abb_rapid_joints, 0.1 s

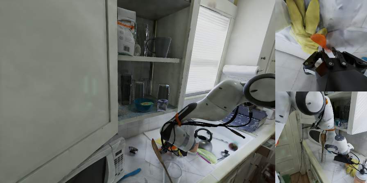R joints -27 32 21 -126 52 188 -80, 611 -141 206, 47 -2 -88, -22 97 -14, 39. Camera 298 494 825, 65 -71 -27, -73 -68 5
MoveAbsJ [-27.4,32.1,21.4,-126.2,51.7,188.0,-79.6], vmax, fine, tool0;
g_MoveTo 38.9;

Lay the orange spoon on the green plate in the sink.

MoveAbsJ [-27.5,32.4,21.5,-125.7,52.6,187.9,-81.0], vmax, fine, tool0;
g_MoveTo 0.0;
